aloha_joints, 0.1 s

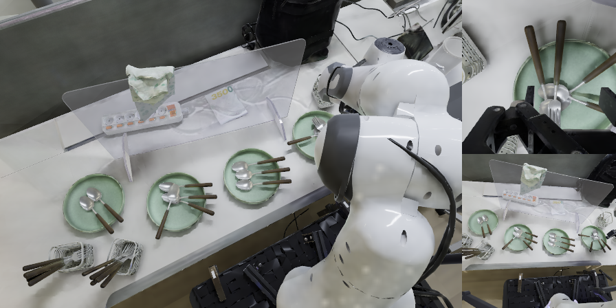R joints -20 20 -24 -124 8 139 -61, 384 -394 158, -10 -1 -100, -19 98 1, 71. Camera 138 173 1039, 34 -17 -92, -45 -89 0
[-0.347, 0.354, -0.426, -2.161, 0.131, 2.420, -1.063, 0.80]

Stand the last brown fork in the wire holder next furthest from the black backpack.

[-0.425, 0.349, -0.391, -2.265, 0.252, 2.562, -1.208, 0.40]
